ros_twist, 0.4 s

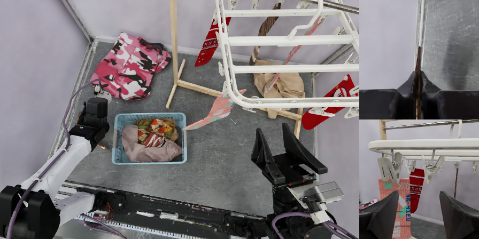R 279 -196 430, 79 32 53, 37 -93 1, 58. L 312 427 112, 45 69 -56, 8 -66 -75, 2. Camera 149 0 858, 28 5 -96, 17 -99 0

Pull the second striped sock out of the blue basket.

right_twist: {linear: {x: 0.000, y: 0.000, z: 0.000}, angular: {x: 0.00, y: 0.00, z: 0.00}}
right_gripper: {position: 0.058}
left_twist: {linear: {x: 0.074, y: -0.002, z: -0.106}, angular: {x: 0.02, y: 0.34, z: -0.01}}
left_gripper: {position: 0.000}
